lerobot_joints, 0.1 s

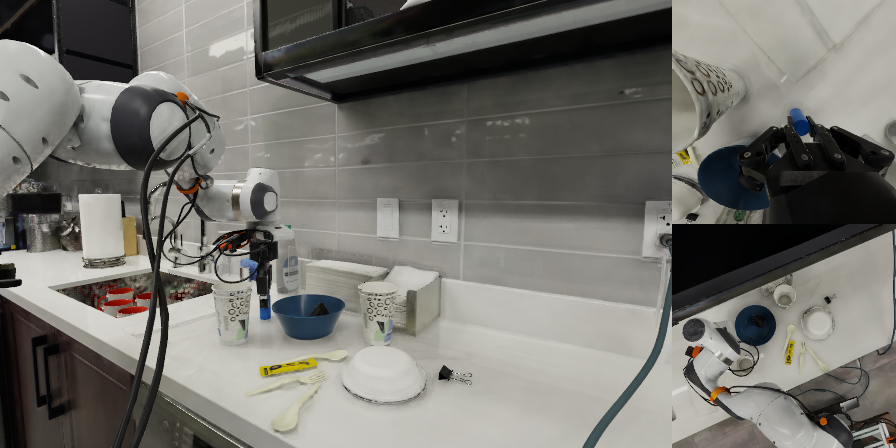R joints 20 44 8 -74 -7 118 74, 667 329 48, 0 0 -100, 69 73 0, 30. Camera 104 -437 345, 74 67 -10, 67 -74 -1
{"j1.pos": 20.2, "j2.pos": 44.4, "j3.pos": 8.4, "j4.pos": -73.9, "j5.pos": -6.6, "j6.pos": 118.2, "j7.pos": 73.8, "grip.pos": 34}

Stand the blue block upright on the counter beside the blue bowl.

{"j1.pos": 20.2, "j2.pos": 44.4, "j3.pos": 8.5, "j4.pos": -74.0, "j5.pos": -6.5, "j6.pos": 118.2, "j7.pos": 73.7, "grip.pos": 6}
